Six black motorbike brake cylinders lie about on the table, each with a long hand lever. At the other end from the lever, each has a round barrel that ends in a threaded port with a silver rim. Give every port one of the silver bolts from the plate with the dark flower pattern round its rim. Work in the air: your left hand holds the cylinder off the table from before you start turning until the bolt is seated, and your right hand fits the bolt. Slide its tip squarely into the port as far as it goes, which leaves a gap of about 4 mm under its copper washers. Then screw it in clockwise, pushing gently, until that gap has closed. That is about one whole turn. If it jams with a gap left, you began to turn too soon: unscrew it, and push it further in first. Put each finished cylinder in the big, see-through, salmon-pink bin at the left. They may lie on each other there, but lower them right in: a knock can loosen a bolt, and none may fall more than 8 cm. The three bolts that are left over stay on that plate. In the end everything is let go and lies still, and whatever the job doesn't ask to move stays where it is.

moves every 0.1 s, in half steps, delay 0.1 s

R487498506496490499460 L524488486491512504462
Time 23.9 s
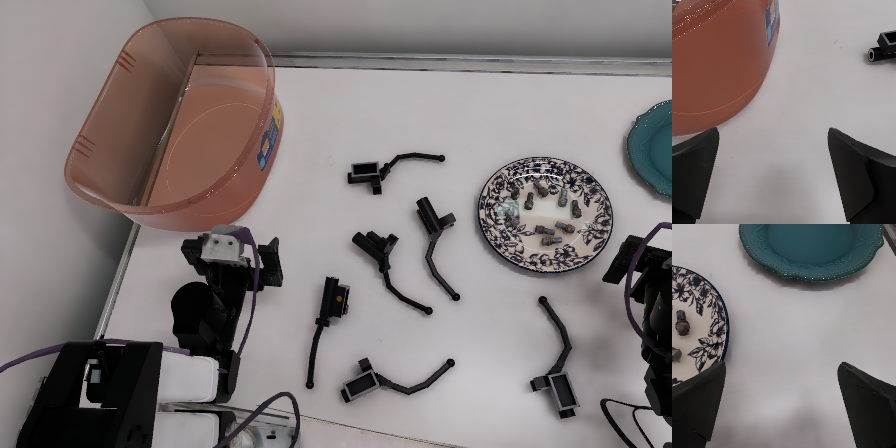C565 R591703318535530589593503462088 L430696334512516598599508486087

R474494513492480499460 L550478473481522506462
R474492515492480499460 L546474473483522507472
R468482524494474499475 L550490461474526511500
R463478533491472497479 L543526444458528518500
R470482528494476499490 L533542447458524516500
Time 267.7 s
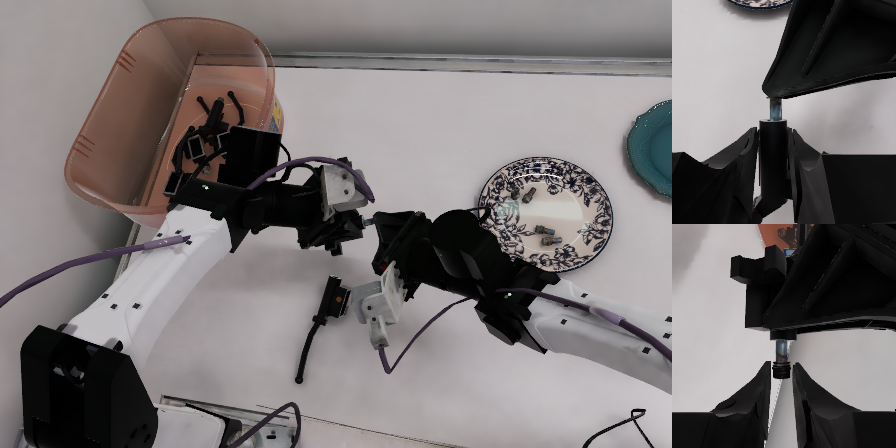C565 R487676328420537548481410539015 L479678330581558510507506400022

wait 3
R497496496
R493494497
R491494497
R491494497
R492496499
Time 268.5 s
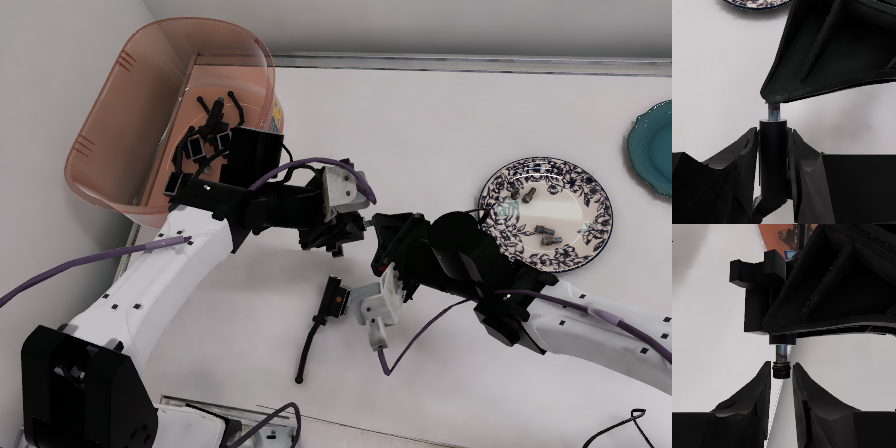C565 R486676328420537547482410539015 L479679330581558509507506400022

R490498502
R483498495500494500490 L506494501504502497490
R476498490500492502490 L512488500505504493490
R477496488500490502490 L512488500505504493490
R473496485498490502490 L513486502504504491490
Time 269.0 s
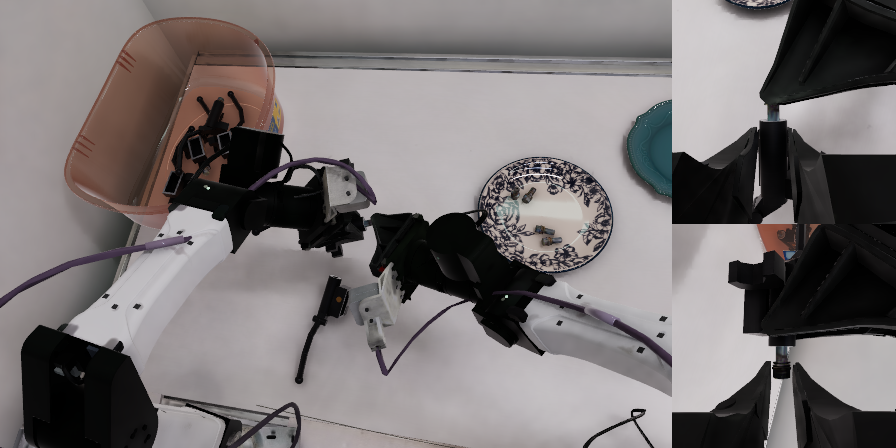C565 R485676328420536548482409539015 L479679330581558509507506400022

R470494481498488502490 L515484503506506491490
R464494478498486502490 L517482503506506491490
R459494477498486502490 L519480503508506488490
R457492475498484502490 L521478502508508488490
R461490477498484502490 L519476505508508488490
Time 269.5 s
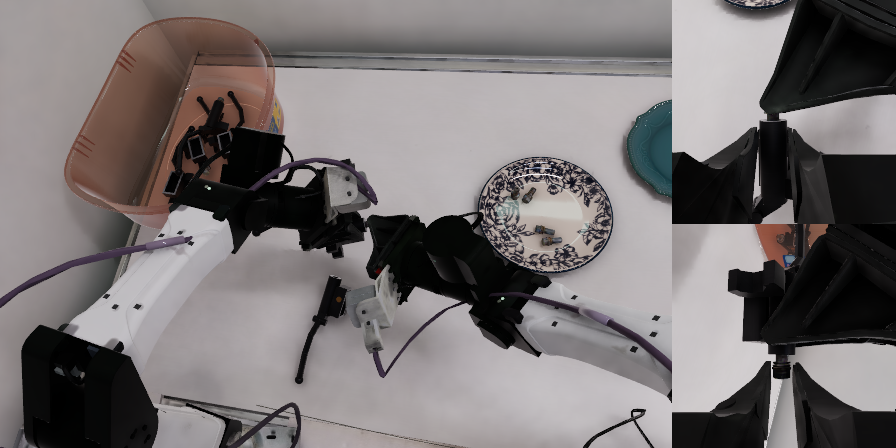C565 R484676327419536547482409538015 L479679329580559509507505400022

R465488478496486503490 L519476507510508486490
R465488478498486502490 L519476507510508486490
R465488478498486502490 L519476507510508486490
R465488478498486502490 L519476507510508486490
R465488478496484503490 L519476507510508486490
R466488480499486504490 L519476507510508488490
R467490477499486504490 L521476504510508488490
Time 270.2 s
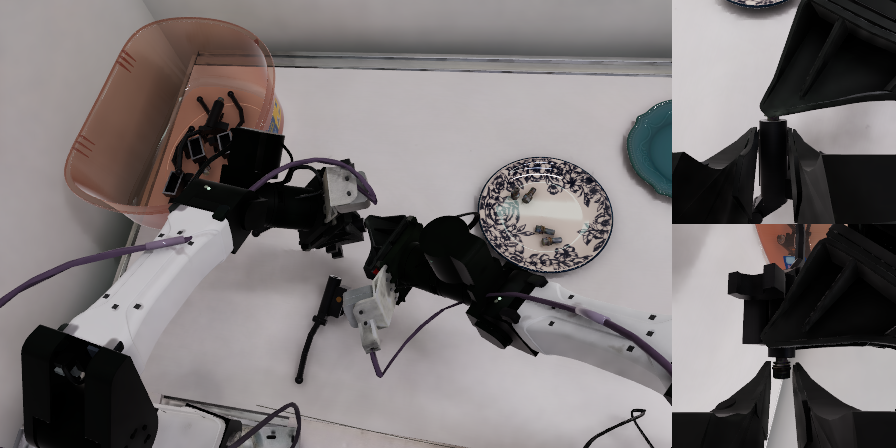C565 R484676327420536548482409538015 L479679329580559509508505400022

R467490477499486504490 L521476504510508488490
R479492487498492502524 L511484504506504491490
R489496496498496500524 L505492505505502495490
R494498501498500498522 L499496504504500497490
R507494515500506498500 L494502499
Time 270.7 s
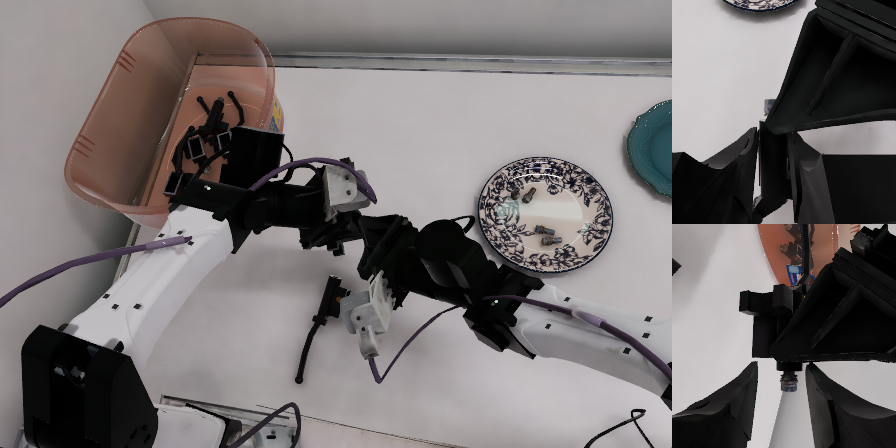C565 R482677325419537545481410539038 L480678330581558510507507401022

R511492518509492503500 L496502499
R512494520517478505500 L497502496
R513494518526466508500 L499502496
R512498512530456511500 L497502496
R516498507534452510500 L497502496
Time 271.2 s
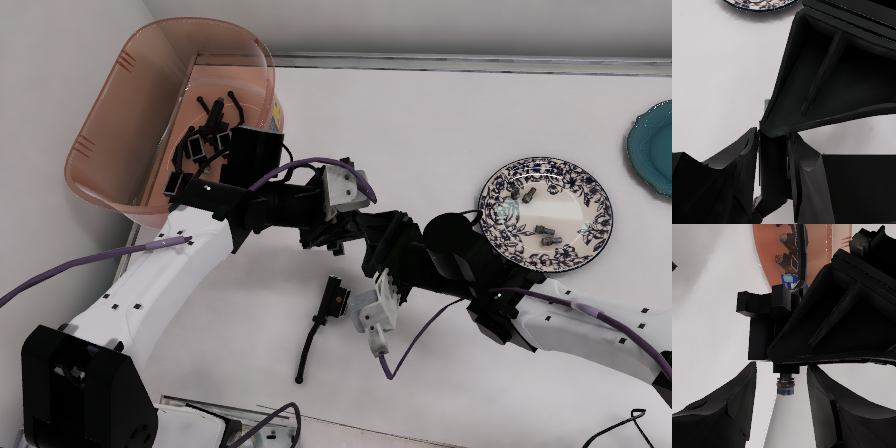C565 R482678327413532537480407531038 L480678330581558510507507401022

R511492506537450512500 L497502496
R513490504537450514500 L499502496
R512488500537448514500 L499502496
R512490498537448514500
R512486500539448513500
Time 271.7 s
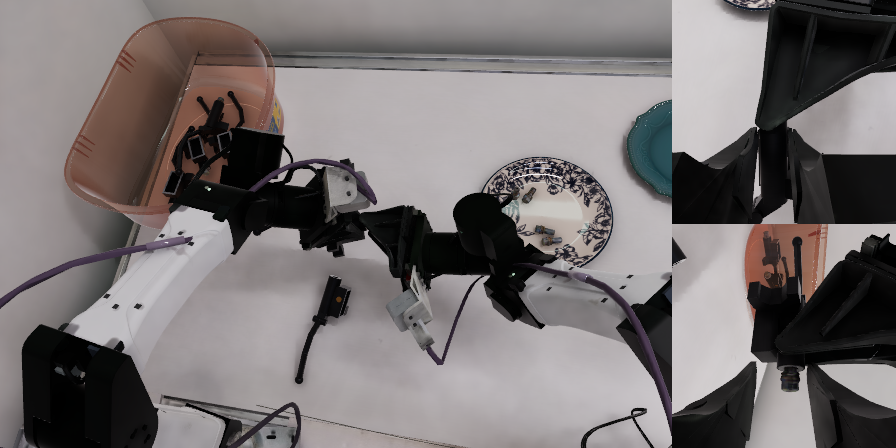C565 R483679327403521515481402510038 L479679329581558509507506400022

R513482502539448515500 L500494500
R513482504539450515500 L500494502
R513482502531462513500 L500494502
R513482502522476508500 L500494502
R511482502513488506500 L500494502
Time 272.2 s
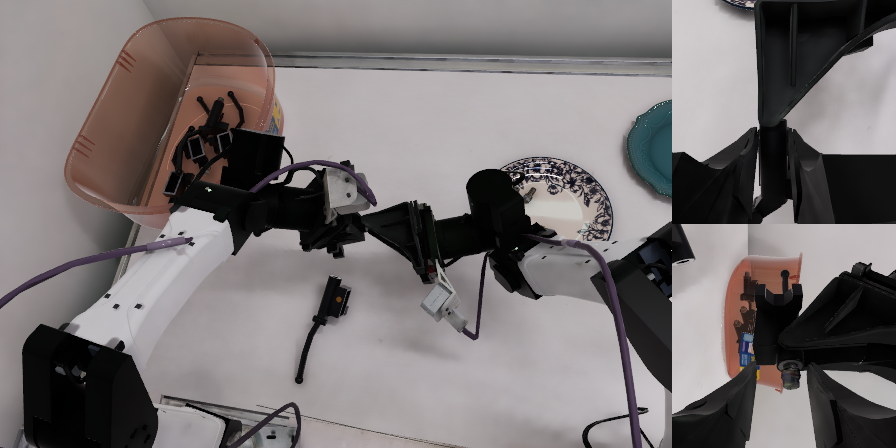C565 R483679327401513493488401491038 L479679329581558509507506400022

R512484508509496503500 L500496502
R513488514506500501500 L500496502
R513490518506502501500 L498496502
R513492518 L498496502
R510496512 L498496502
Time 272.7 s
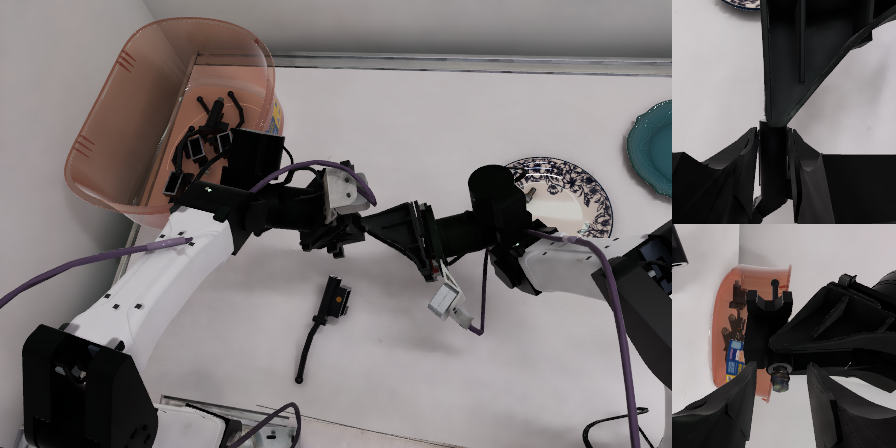C565 R484677327401511489491402485038 L480679329581558509507506400022

R505500505
hold
hold
R498496498
R498496498
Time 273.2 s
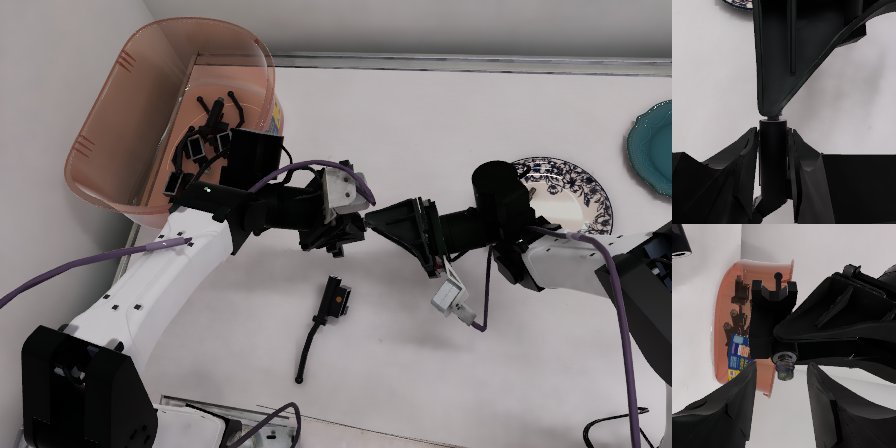C565 R485678328401512490489402486038 L479679329581558509507506400022

R498494500
R500494500
R500494500
R500496500
R500496500
R500496500
R500496500
R500496500
R500496502
R500496502
R500496502
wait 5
R500500500500500500462
R500500500500500500462
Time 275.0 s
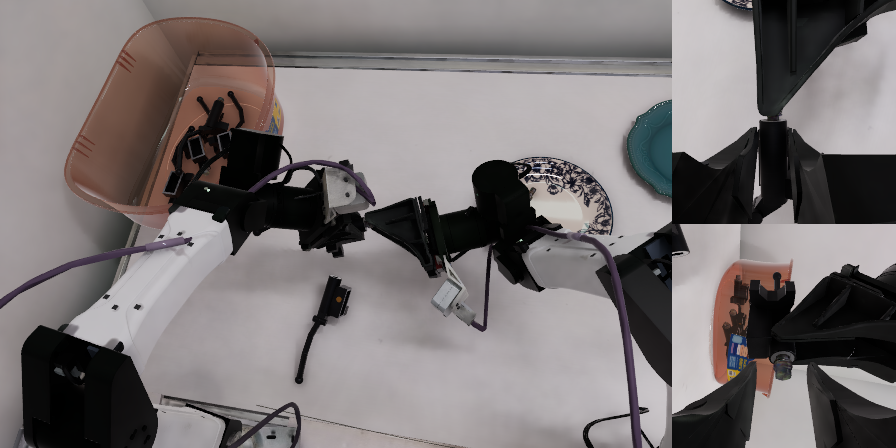C565 R485677328401512490490402486026 L479679330581557510507507400022

R500500500500500500474
R500502500500500500488
R500502500500500500488
R500502500500500500488
R494498501
R490496502
R491494504454506494490
R492494503409512490490
R492496501367516485490 L502502498
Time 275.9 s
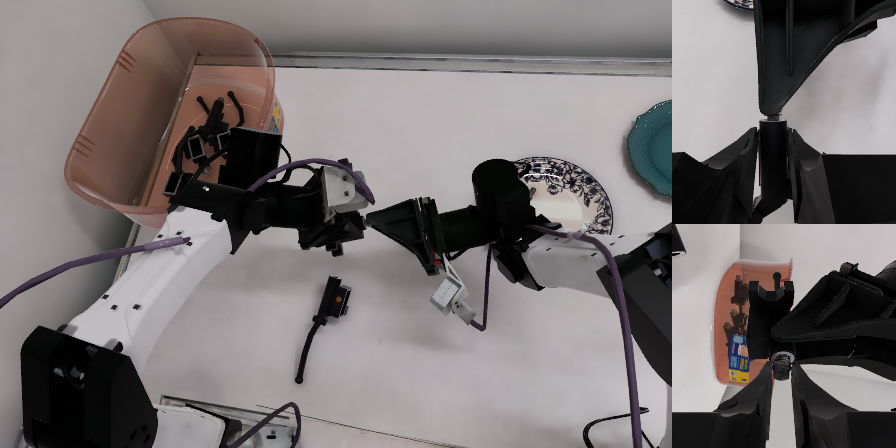C565 R484676328401511490489401498013 L479678330581557510507507401022

R494498499347518483490 L503502495
R494500499336520481490 L503504495
R494502499330520480490 L503504493
R496504499325520479490 L501504496
R497506496323520479490 L501504496
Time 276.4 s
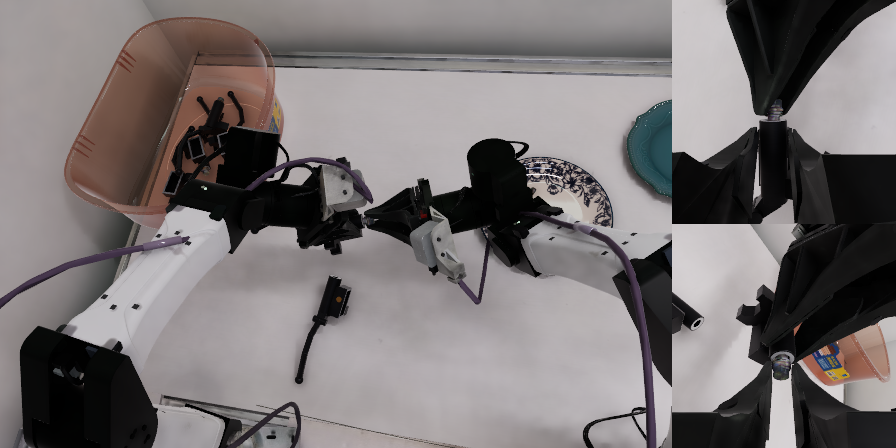C565 R484676330401512490485439578013 L479678331581557511508508401022

R497510496323520479490 L501504496
R497514496323518479490 L502508498
R497518494321518479490 L502510498
R497520492321516479490 L500510498
R496520491320516480490 L500510498
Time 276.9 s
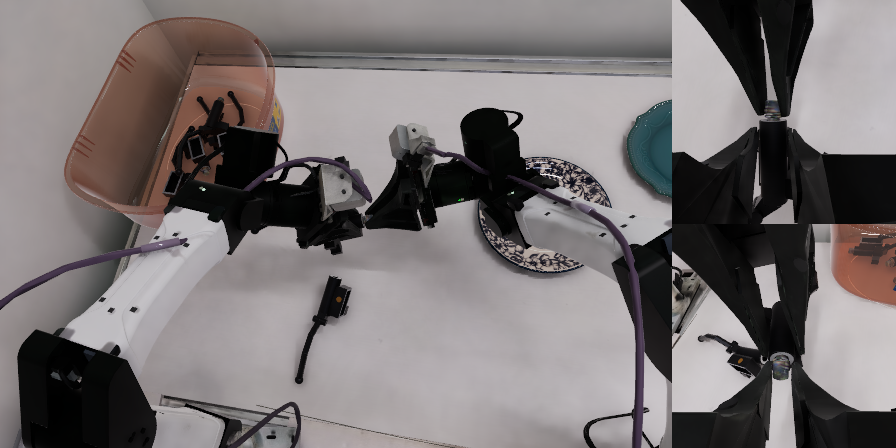C565 R484676331401512492496532595013 L479677330582557511508507401022

R498520490320514482490 L500510498
R498520488318514482490 L500510498
R498520486318514482490 L500510498
R498516486320512484490 L498508500
R496512487323512485490 L498504502
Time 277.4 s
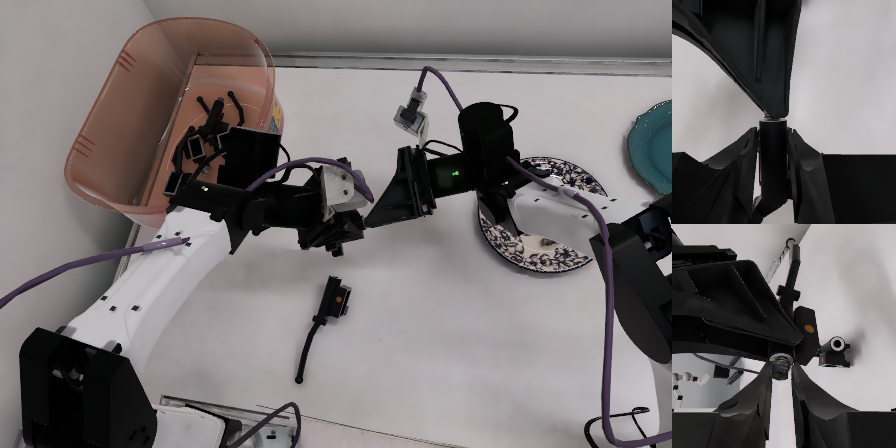C565 R484679330401513494512597521013 L479678330582557510508506400022

R496510487325512487490 L496504503
R495508485325512487490 L498504502
R495506485373506493490 L498504502
R495502485418500497490 L498504502
R499502486460496501539 L496504501
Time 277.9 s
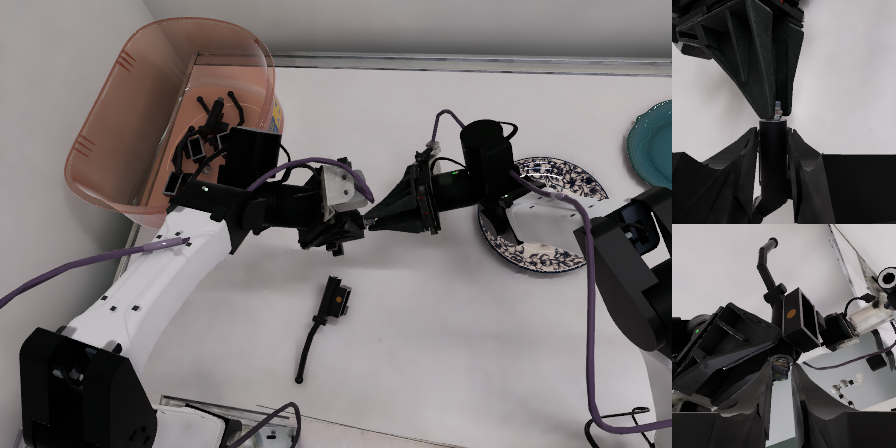C565 R484679329401514494515576437013 L479678330582557510508507401022

R505500485480492504539 L498506498
R507502482491492504535 L497506496
R507510482542486507500 L497504496
R507514482589482510500 L497500496
R505514485632478513500 L497498496
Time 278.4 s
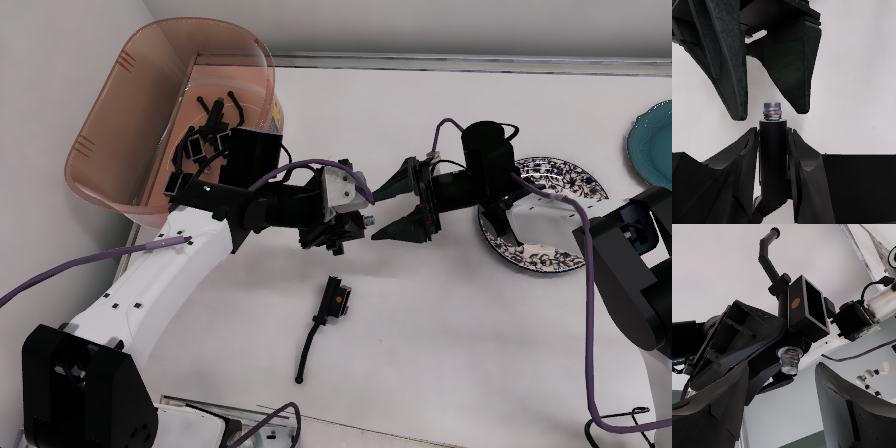C565 R485678328401512491515579441051 L479679330582557510507508401022

R504510487655476515500 L497498496
R502508487668476516500 L498498498
R504506487674476517500
R504502489678476519500
R503502493680476518500
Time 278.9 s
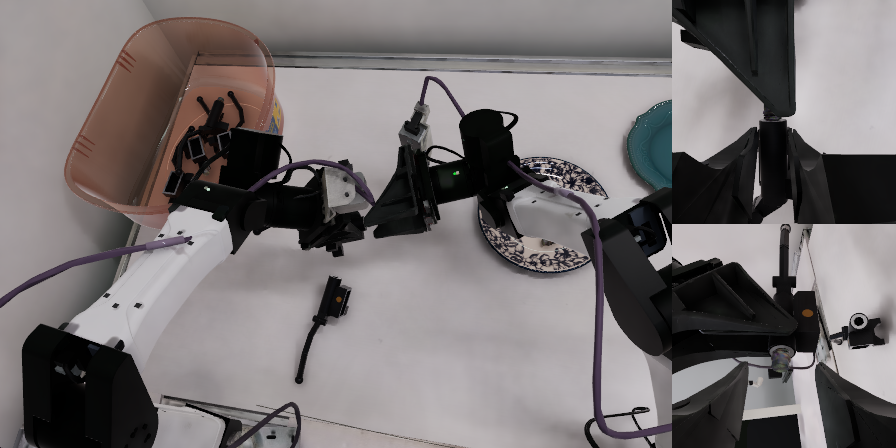C565 R485679329401512491509596527051 L479679330581557510507507400022

R501508492680476518500 L500496500
R498516488680476516500 L500496500
R498526486677476515500 L500496500
R496526489679478514500 L500496500
R497522494682478516500 L500496500
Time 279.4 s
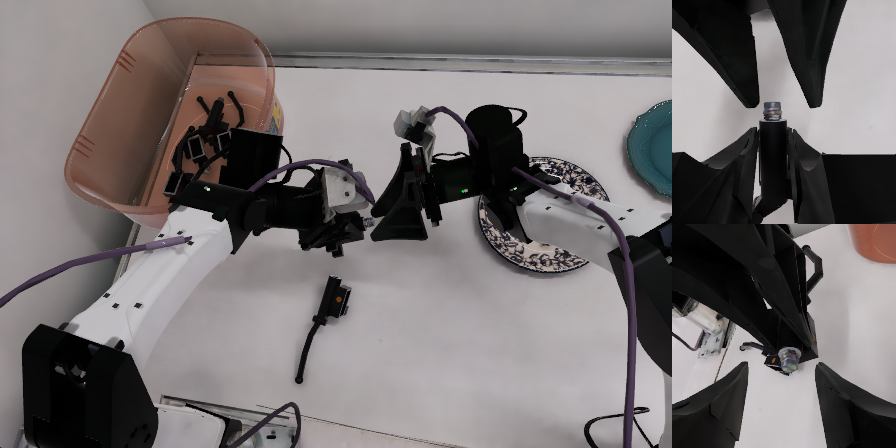C565 R485678329401512490494530595051 L479679330581558510507506400022

R497516496686480517500 L500496500
R496510499688478519500 L500496500
R496508499691478520500
R494506499691478520500
R495504497693478520500
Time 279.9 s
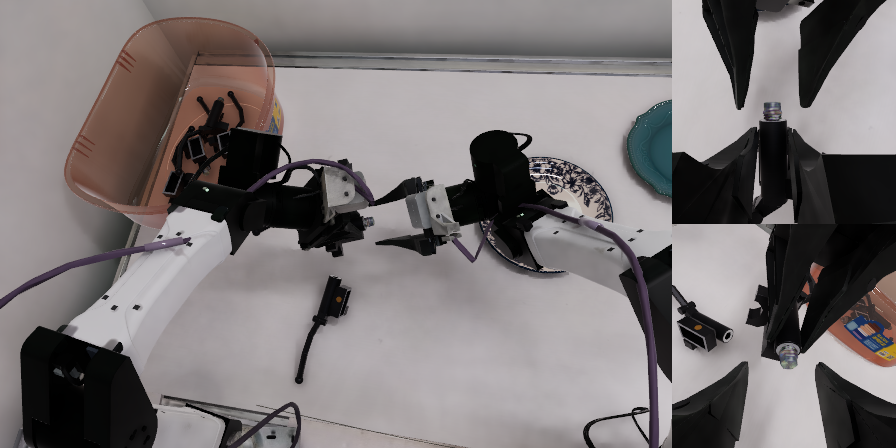C565 R485678329401512490485437576051 L479679330581557510507507401022

R495502495693478520500
R495500493693478520500
R495504493645484516500
R496514491597488509500
R496530489553494503500
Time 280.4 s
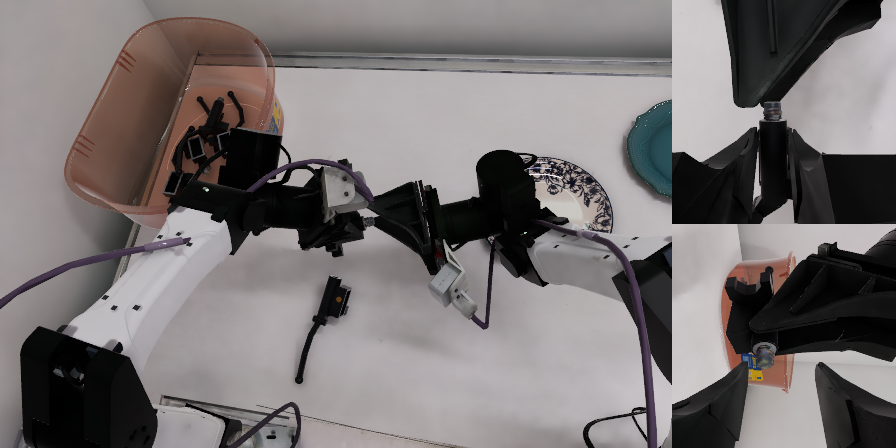C565 R485672329401510491491401492051 L479679330581557510507507401022

R498540488524496498500
R498544488508498497500
R498544488
R498546488
R498542490497498494500
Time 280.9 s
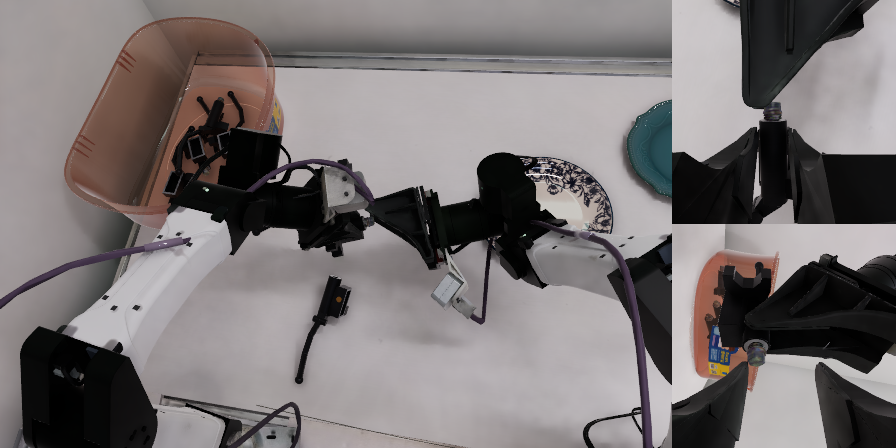C565 R485672329401510491492402480051 L479679330581557510507507401022

R499528492
R499512496
R500504498
R500504498
R500504498
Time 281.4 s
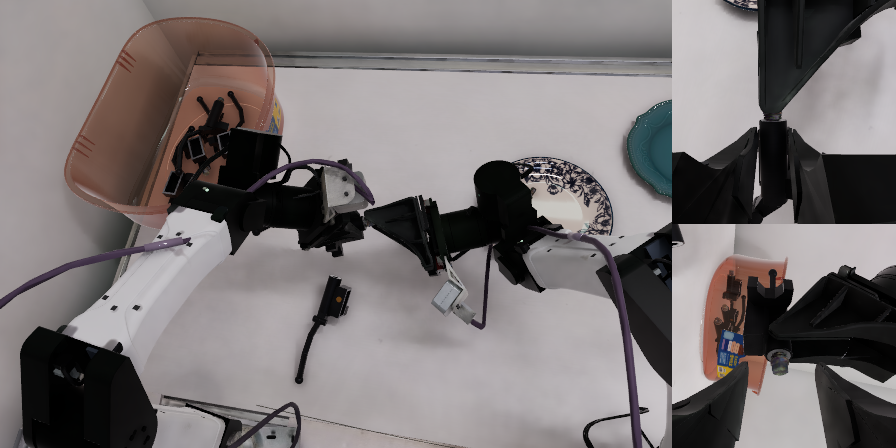C565 R485676328401511491491402480051 L479679330581557510507507401022

hold
hold
hold
hold
hold
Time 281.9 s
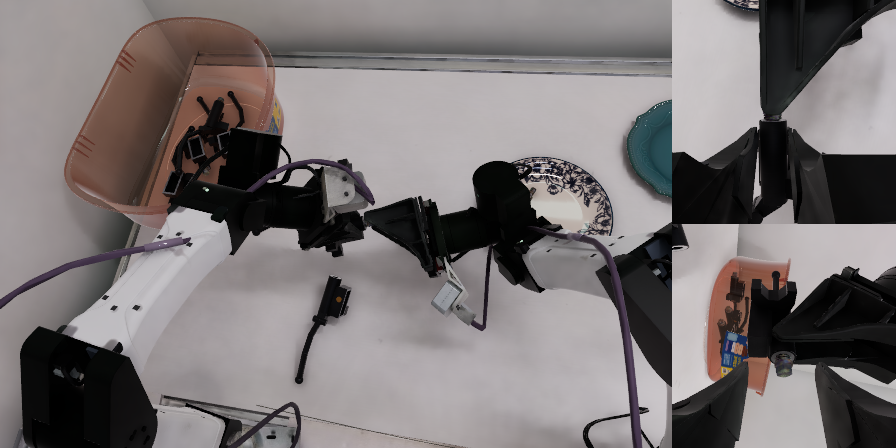C565 R485677328401512490490402481051 L479679330581557510507507401022

hold
R498498500
R496498499
R496498499500500500460
R498498500500500500460
R500498502500500500460
R501500504498502500486
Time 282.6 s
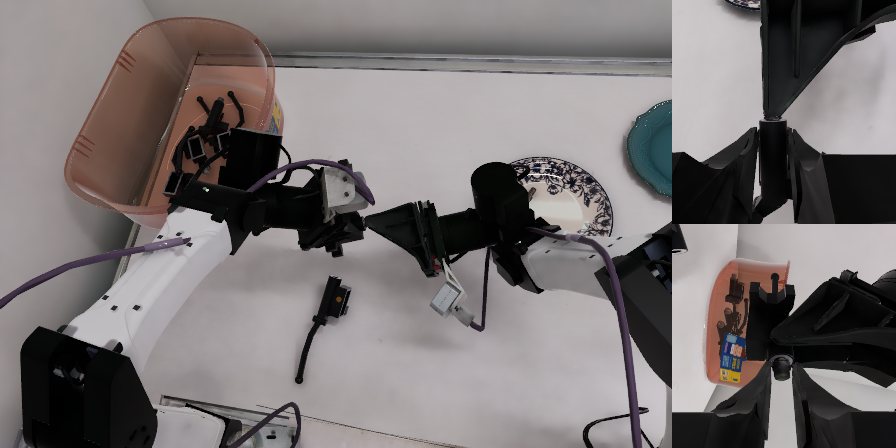C565 R484677327401512490490402481014 L479679330581558510507507401022

R501500504498502500486
R501500504498502500487
R497498505
R491496506
R491494506
R491494506455506496490
R491494506409510490490
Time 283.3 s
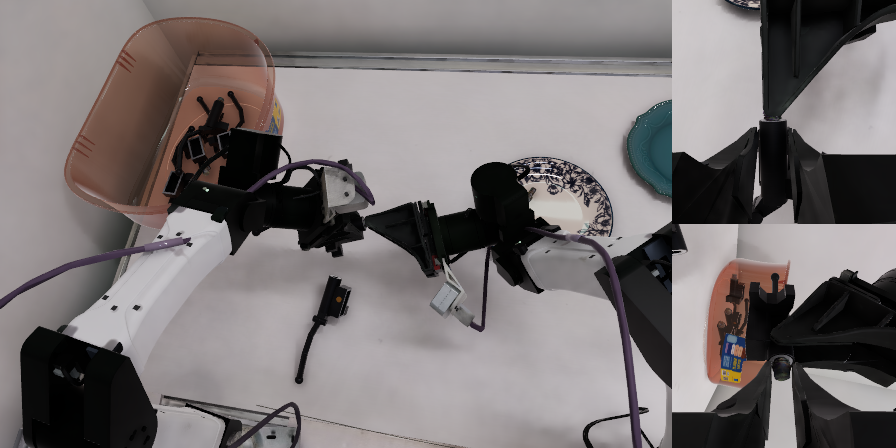C565 R484677327401512490490402483014 L479679330581558510508507401022

R491494506367516485490
R493492505344518481490 L504496499
R495492505332520480490 L504496497
R496498503325520479490 L504496497
R498500500323520479490 L506496497
